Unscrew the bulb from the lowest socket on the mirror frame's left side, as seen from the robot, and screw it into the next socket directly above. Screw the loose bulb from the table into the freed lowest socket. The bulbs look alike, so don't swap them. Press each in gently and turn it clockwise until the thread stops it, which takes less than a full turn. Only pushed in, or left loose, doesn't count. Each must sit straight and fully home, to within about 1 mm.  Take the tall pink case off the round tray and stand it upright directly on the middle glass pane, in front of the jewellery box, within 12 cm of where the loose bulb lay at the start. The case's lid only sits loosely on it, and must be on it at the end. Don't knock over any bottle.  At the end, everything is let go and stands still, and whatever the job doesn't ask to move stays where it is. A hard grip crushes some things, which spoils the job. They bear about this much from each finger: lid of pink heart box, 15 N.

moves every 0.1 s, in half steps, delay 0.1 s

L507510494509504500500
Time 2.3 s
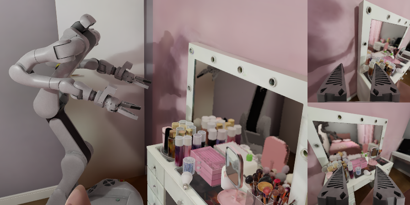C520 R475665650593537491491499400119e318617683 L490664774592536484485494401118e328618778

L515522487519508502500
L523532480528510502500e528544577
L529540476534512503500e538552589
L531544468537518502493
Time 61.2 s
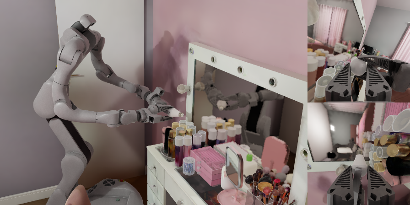C520 R524690706581516556489599487066e375663668 L527690708553513416423467446064e412648822

R500500500500500500514
hold
hold
hold
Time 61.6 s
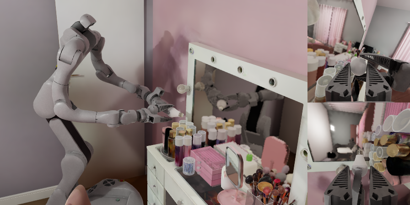C520 R524690706581516556489599487079e373663667 L527690708553513416423467446064e412648822

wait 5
R476496484
R453492469
R437490459496500500500
R435492460492500498500
R445496467492502498500
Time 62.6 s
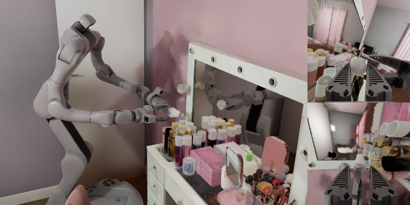C520 R515688699581518556490598484079e366661665 L527690708553513416423467446064e411648822

R462502482482504496500 L500504513503492499500
R476506489469506494500 L501508527503482499500
R485502491464506492500 L500512542504472500500
R485502491464508492500 L498516550505466498500
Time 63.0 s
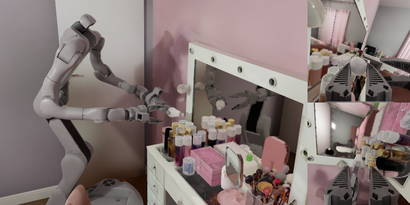C520 R509688697583525550493594466079e356658665 L527691713562515423429469437064e406649822

R485502491465508490500 L497518554505464498500
R485502489465508490500 L496518556504464500500
R485502489464508492500 L497516558504462500500
R485500489466508493500 L497516558505462498500
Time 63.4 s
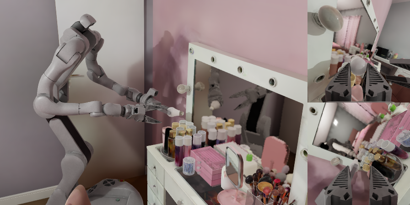C520 R506689697587531539496582442079e348654666 L527694724580516442447473420064e395651819

R485500489467508491500 L495518553505464498500
R485500489465508490500 L495518553503464499500
R485500489464508492500 L502532552503462499500e460528439
R485500489464506492500 L507550550503462499500e473532425
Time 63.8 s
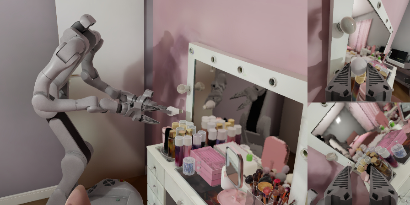C520 R503690696590534528497567426079e343650667 L526697733591516461465477409064e388654813

R487500490469506492500 L515564534502468501500
R489500490475506493500e482484514 L521568521499474502500
R491500491478506494500e486488516 L525562516500478500500
R491502491480506495500 L524556514500482500500
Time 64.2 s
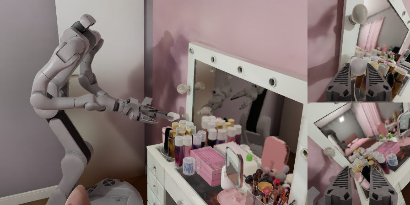C520 R500690695593534516498547412079e339647668 L528712739597517482486479403064e388660798

R493502492482504496500 L524550511498486499500
R492502494485504495500 L521540508498488499500
R494502495486504496500 L517532506500490500500
R495502496490502498500 L514522504500492500500
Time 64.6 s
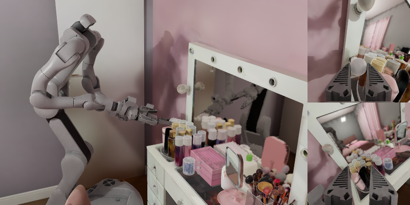C520 R499690695594533510497536407079e337646669 L532721741598517490493479403064e394663790

R497500496494502499500 L511518505
R497498496495502497500 L511516505
R497498496495502497500 L509512504
R497500496 L509508504500498500500
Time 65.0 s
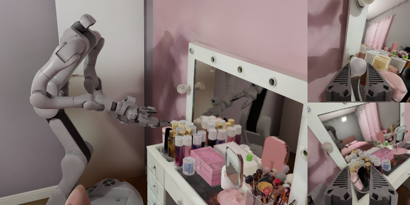C520 R498690695594533508497532405079e337646670 L533724741598517491495479402064e398664787

R497500496496502498500 L508508506
R497498496 L506510505
R497498496496502498500 L506510505498496499500
R497498496 L508510506
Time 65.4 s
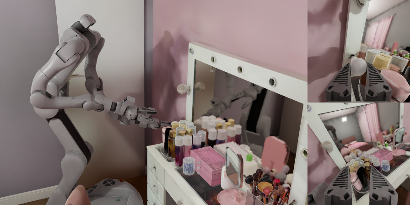C520 R498690695594532506496529404079e337645670 L534726741598517492496479402064e400664786

L506504505
L504500506
L502500505
L502500505
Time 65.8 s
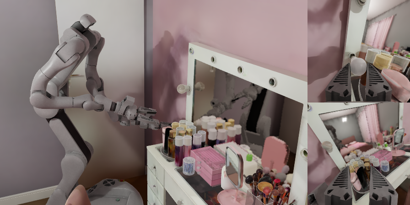C520 R498690695595532506496529404079e336645670 L534727741598517493496479402064e402664785

L502500505
L502500505
L502500505
L503500504
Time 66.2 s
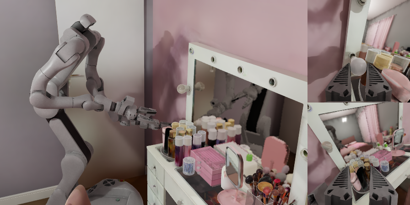C520 R498690694595532505496529404079e336645670 L534727741598517493497478402064e402664785

hold
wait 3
L502500501
L505500503
L508500502501500503500
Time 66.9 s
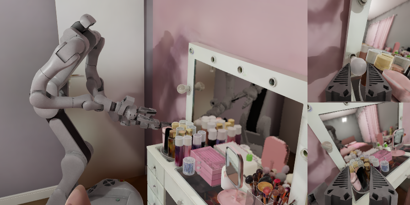C520 R498690694595532505496529404079e336645670 L535727742598516493497478402064e402664785

L510500502
L508500506
L507504508
L508502506
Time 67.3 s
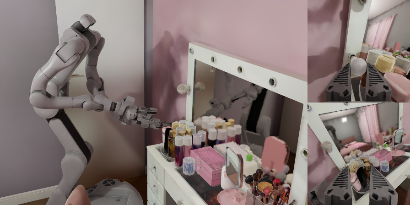C520 R498690694595532505496529404079e336645670 L537726742598517493497478402064e402664785

L511504505
L509506504
L507504503
L505502503
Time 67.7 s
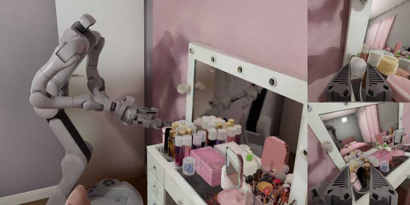C520 R498690694595532505496529404079e336645670 L539726743598517493497478402064e404664785

L507504503
L506504505
L505504504
L504504506
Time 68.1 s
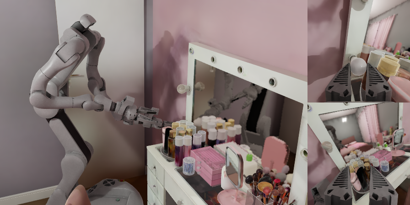C520 R498690694595532505496529404079e336645670 L540726743598517493497478402064e404664785

L504504506
L504504506
L502502505
L502502505
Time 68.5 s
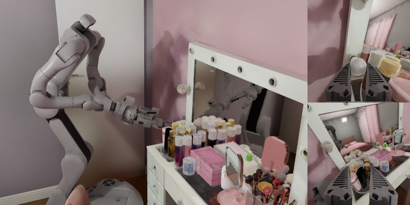C520 R498690694595532505496529404079e336645670 L540726743598517493497478402064e405664785

L502504505
L504504506
L504502506
L503502504
L503502504
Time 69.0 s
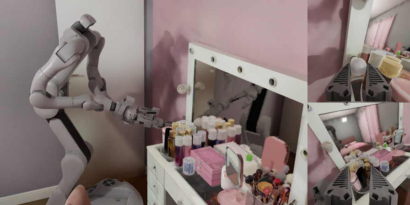C520 R498690694595532505496529404079e336645670 L541726744598517493497478402064e405664785

L503502504
L503502504
L503502504
L503502504
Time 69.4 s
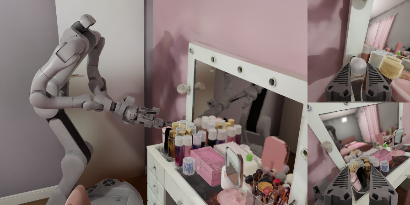C520 R498690694595532505496529404079e336645670 L541726744598517493497478402064e405664785

L503502504
L503502504
L500500500
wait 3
L500500500504500502500
L500500500505500503500
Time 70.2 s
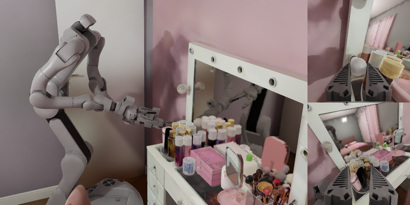C520 R498690694595532505496529404079e336645670 L541727744598518493497479402064e406664785

L499500502510500502500
L501500503514500504500
L501498503514500507500
L501498503516500508500
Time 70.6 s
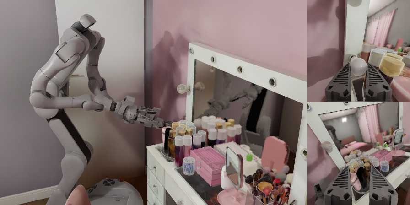C520 R498690694595532505496529404079e336645670 L541727743597522494497487401064e404664787

L500496504521500508500
L500496504522500506500
L501496503522500506500
L501496503521500508500
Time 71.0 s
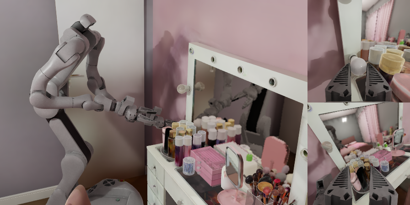C520 R498690694595532505496529404079e336645670 L541728743596528497497501400064e403664789

L501494503521500508500
L501494503521500508500
L503494504521500508500
L503492504522500506500
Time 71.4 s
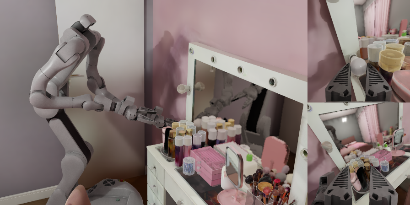C520 R498690694595532505496529404079e336645670 L541728744594535501496514401064e403664789

L504492502523502507500
L504494502525502507500
L504492502526504501500
L504490500527506495500
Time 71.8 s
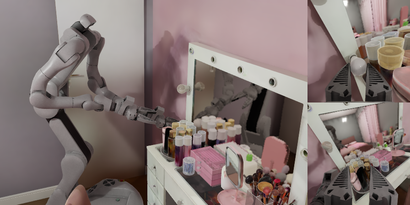C520 R498690694595532505496529404079e336645670 L542727744592538506493530405064e405664789

L504490500526508492500
L504492500526508492500
L504492500528510493500
L504492500527510495500
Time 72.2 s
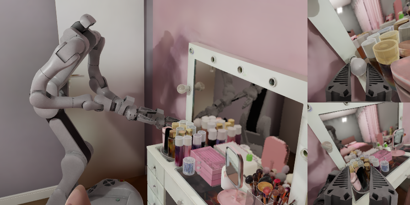C520 R498690694595532505496529404079e336645670 L542727744594533507490547412064e408663790

L505492498523510493500
L504494497522510495500
L504494497520512496500
L504494497520512496500
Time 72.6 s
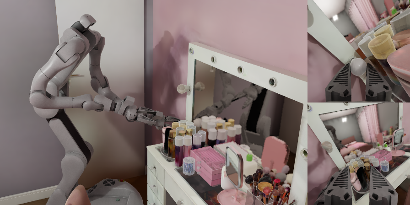C520 R498690694595532505496529404079e336645670 L542726744595530505486560421064e410663791

L503494495517510497500e500498504
L503494495517510497500e500500504
L501498498514508498500
L501498498516508499500
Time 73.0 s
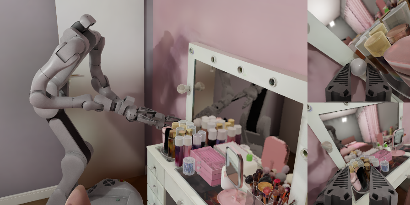C520 R498690694595532505496529404079e336645670 L542726743596528502482568429064e411662793

L502498496514508498500
L502496496512508499500
L502496496507506499500
L502496496
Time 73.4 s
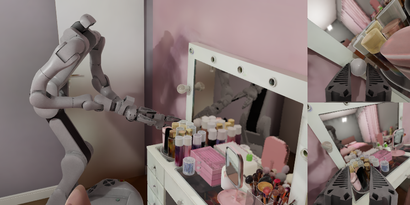C520 R498690694595532505496529404079e336645670 L542726743596528500479573435064e411662795

L502496496
L503496495
L503496495
L502496496
L502496496
L502496496
L501496494503504499500
L501496494506504501500
L501496494509506500500
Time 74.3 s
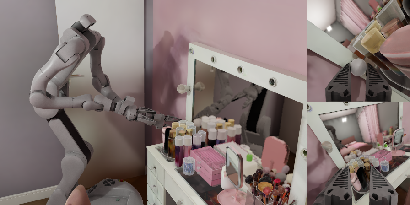C520 R498690694595532505496529404079e336645670 L542726743596528500478574437064e412662796

L501496494512508499500
L501496494513510500500
L501496494513512500500
L501496494515512501500
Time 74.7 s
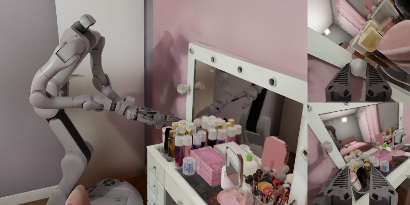C520 R498690694595532505496529404079e336645670 L542726743596528497475579444064e413661798

L501496494515512501500
L501496494513512500500
L501496494513512500500
L499496493515512501500
